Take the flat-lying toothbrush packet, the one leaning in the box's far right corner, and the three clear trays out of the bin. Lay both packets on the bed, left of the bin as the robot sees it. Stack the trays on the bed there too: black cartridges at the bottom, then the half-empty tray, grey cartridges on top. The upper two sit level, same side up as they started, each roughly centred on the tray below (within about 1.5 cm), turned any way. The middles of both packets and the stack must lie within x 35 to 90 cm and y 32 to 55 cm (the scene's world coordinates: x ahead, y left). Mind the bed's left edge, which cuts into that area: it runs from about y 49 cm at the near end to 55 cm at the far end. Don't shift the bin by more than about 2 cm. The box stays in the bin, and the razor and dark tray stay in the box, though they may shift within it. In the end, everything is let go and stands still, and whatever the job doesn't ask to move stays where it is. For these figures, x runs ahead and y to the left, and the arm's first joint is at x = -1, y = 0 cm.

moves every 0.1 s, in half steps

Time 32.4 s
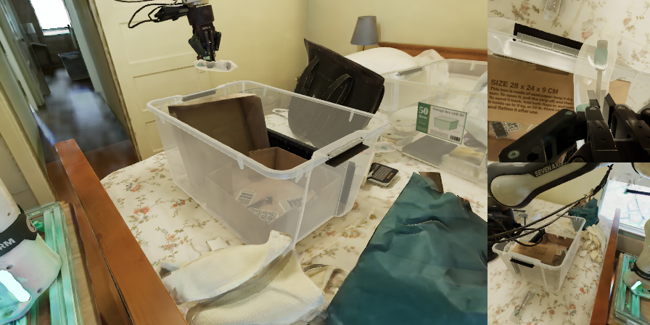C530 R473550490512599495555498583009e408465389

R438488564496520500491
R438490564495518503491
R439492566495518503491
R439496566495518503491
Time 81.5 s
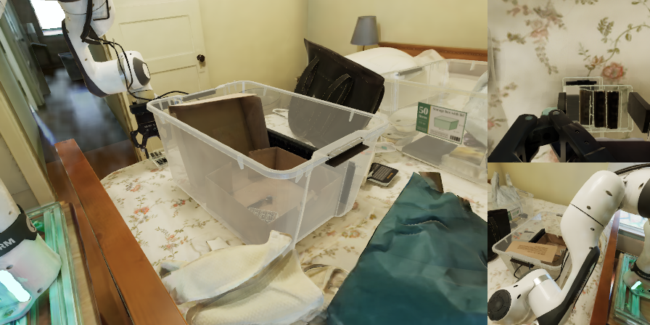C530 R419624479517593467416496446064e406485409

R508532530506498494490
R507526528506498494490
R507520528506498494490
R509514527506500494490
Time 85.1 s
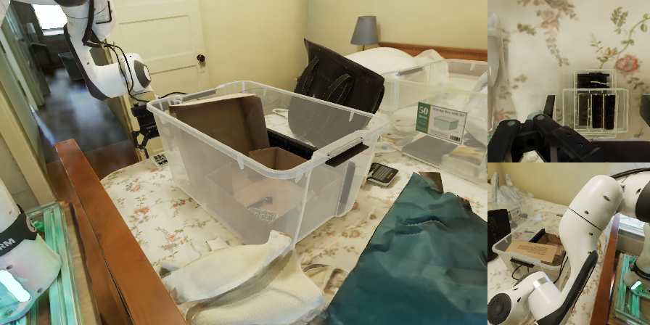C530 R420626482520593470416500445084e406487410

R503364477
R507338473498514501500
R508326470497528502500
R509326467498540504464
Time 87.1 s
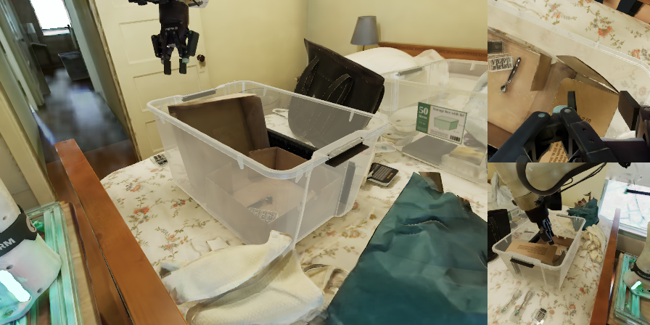C530 R455546447492593464411510544047e403455371

R543522440505540504500
R545528446505540501500
R545532450507540500500
R546536452507540500500
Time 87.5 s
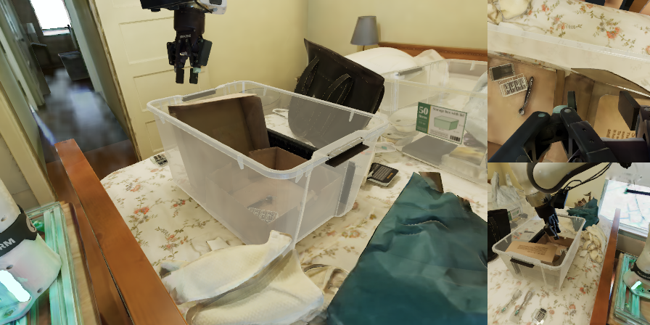C530 R463549437487593465420511559047e404454368

R547538454509540499500
R547540454509540499500
R548542455509540499500
R549542457509540499500
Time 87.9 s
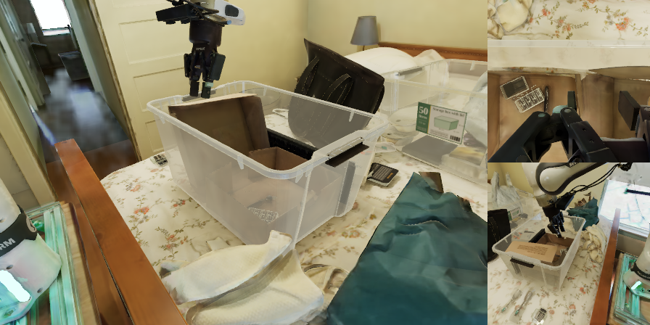C530 R471555427482593469433511573047e406454365

R551544461509540499500
R553548464506540499500
R555552468506540499500
R557558471506540499500
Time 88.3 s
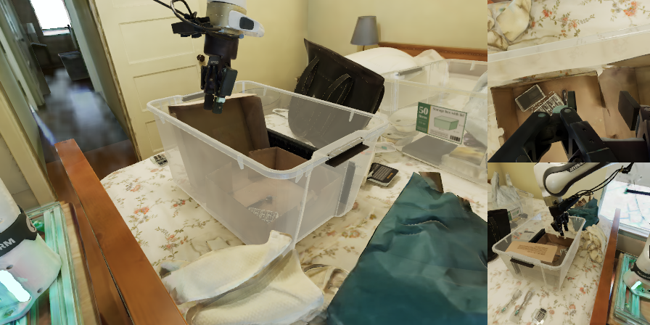C530 R480561418478594474448512585047e408454363

R558566477506542499500
R560570479506542499500
R562572482504540500500
R562578487504540500500
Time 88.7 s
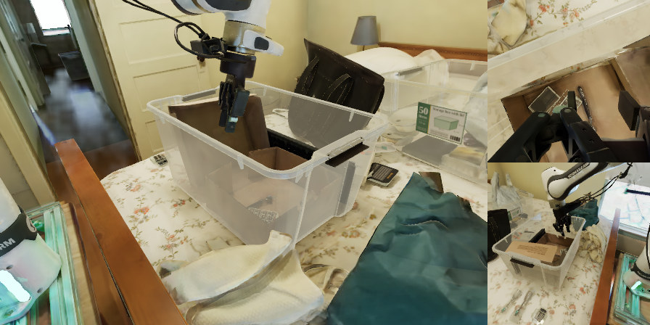C530 R489571409475595480468512594047e414456364

R562582491504540500500
R562584496504540500500
R560588499504540500500
R561592506504542500500
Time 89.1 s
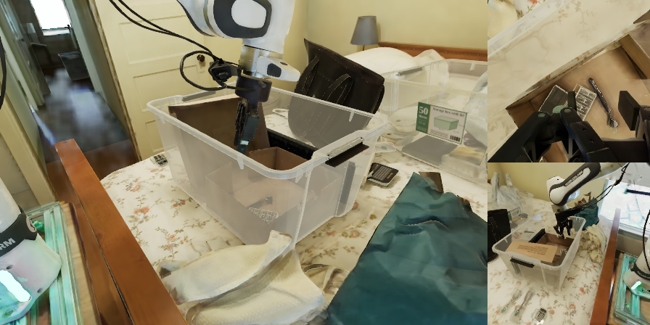C530 R495583404473595486487511599047e421459366

R562594510503542498500
R560596511503546498500
R558598512503552498500
R552602513505552497500
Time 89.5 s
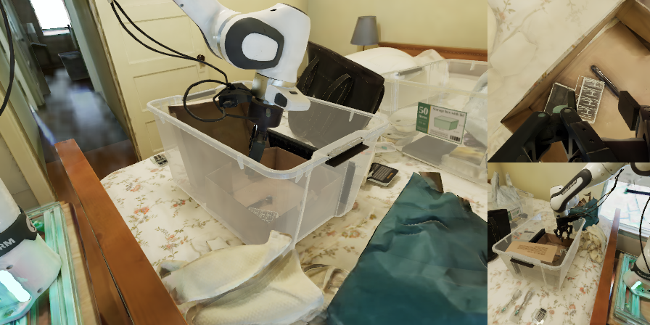C530 R501596403472596493510510599047e428464369

R548604514502550496500
R539606512502538496500
R531602514502528499500
R525578515502516499500
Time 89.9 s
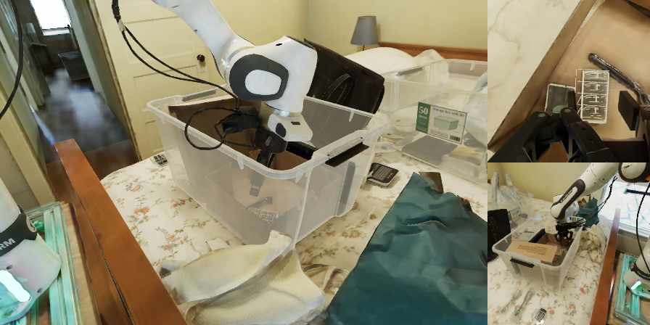C530 R504609401472596498528510596047e434470372

R520568518503510501500
R519558521504506500500
R516552523504504500500
R516548523
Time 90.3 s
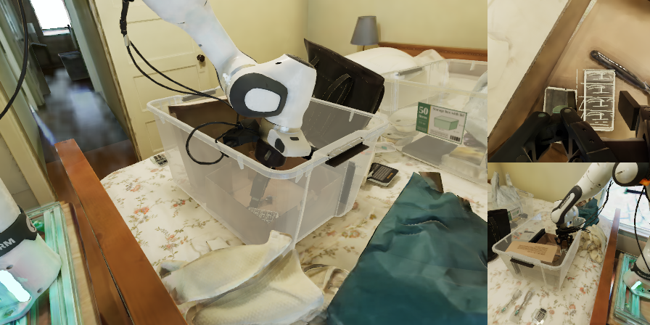C530 R504617401472596498530510595047e437473374

R513544522
R515540521
R515536521
R515534521
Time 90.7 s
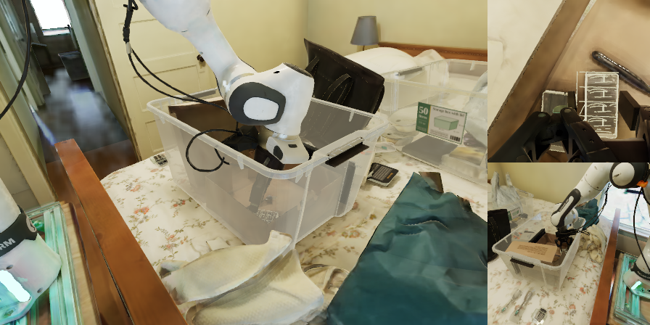C530 R503621401472596498530511595047e439475375

R515534521
R515532521
R517528520
R518522522
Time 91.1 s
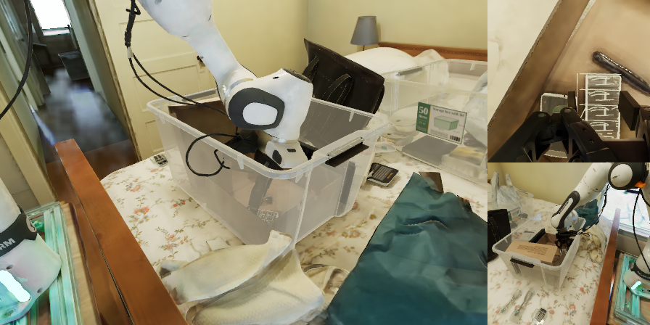C530 R503623401472596498530511595047e440476375

R518518522
R518514522
R518514522
R517514520
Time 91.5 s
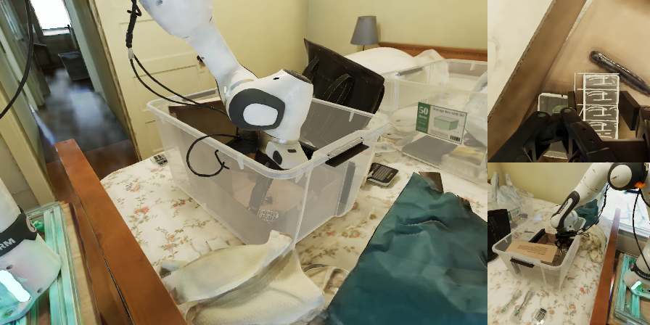C530 R503624402472596499531510595047e440477376

R515514517
R511512510
R508508505
R503502501
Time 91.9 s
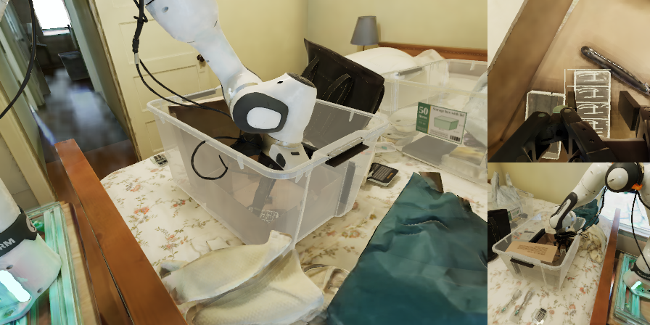C530 R505626403472596501531508595047e442479376

hold
R497496499
R497494499
R497496499
R497496499
R497496499
R497496499
R497496499
R497496499
R497496499
R497496499
R497496499
R497496499
R497496499
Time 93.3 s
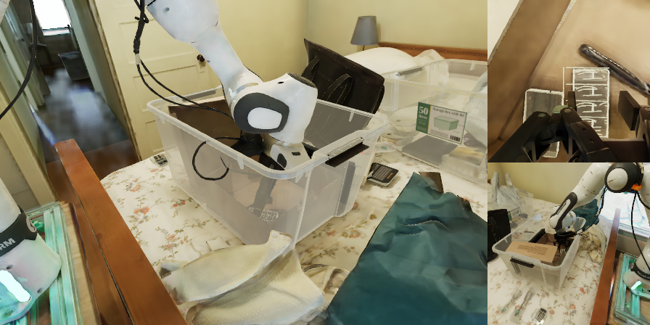C530 R505626404472596501531508595047e442479376

R496496498
R495498499
R495498499
R494500497
R496500498
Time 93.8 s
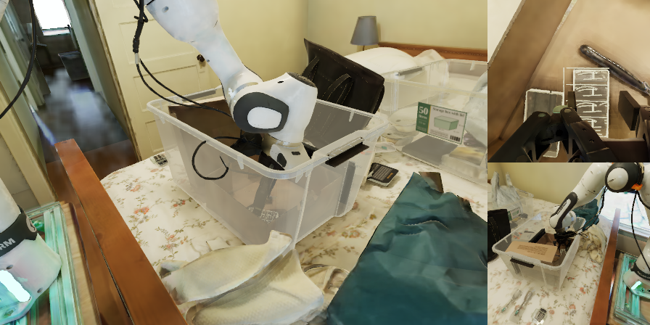C530 R505625404472596501531508595047e442479376

hold
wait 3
R500508500500498500500
R502514499500494500500
R502518499500492500500
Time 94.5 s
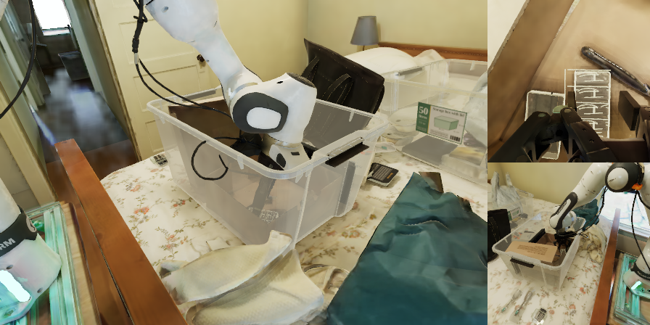C530 R505626403472596501530508595047e442479376

R503522501499494498500
R504528500
R505534497
R508536498
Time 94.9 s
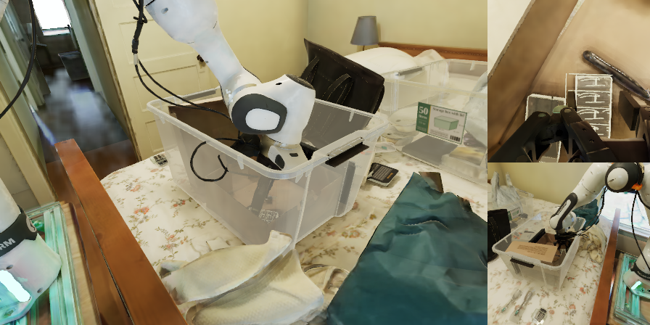C530 R503626404471596500529508595047e442479376

R511534498
R513530499
R514524501
R516522500
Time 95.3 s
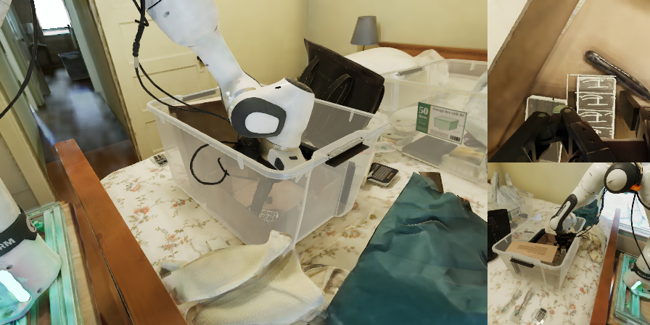C530 R503628403471596500528509595047e442480377

R514518501
R510514501
R509508504
R506502503
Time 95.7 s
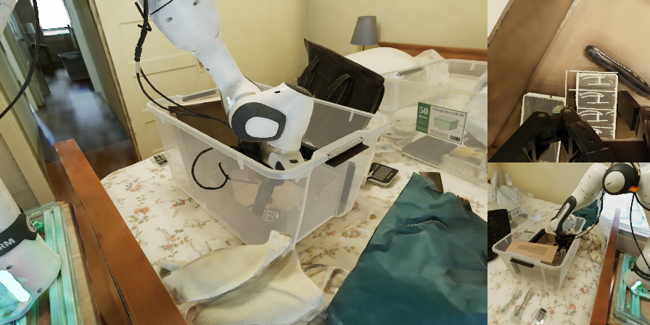C530 R504631403473596500528508596047e443482377

R505498501
R503496501
hold
hold
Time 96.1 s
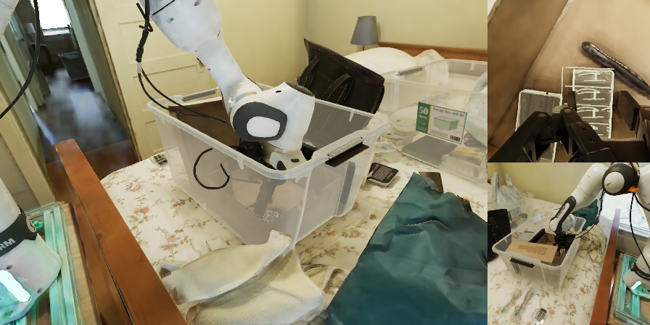C530 R505631404473596500528508596047e444482378

R496498498
R496498498
R496498498
R496498498
R496498498
R496498498
R496498498
R496498498
R496498498
R496498498
R498498497
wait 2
R499498498500500500460
